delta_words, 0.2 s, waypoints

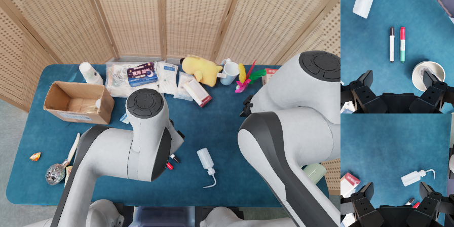R 236 561 168, 1 100 0, -7 0 -100, 76. L -47 638 142, 0 100 0, -70 0 -71, 85. Camera 861, 0 93 36, 100 0 0

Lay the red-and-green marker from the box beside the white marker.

done
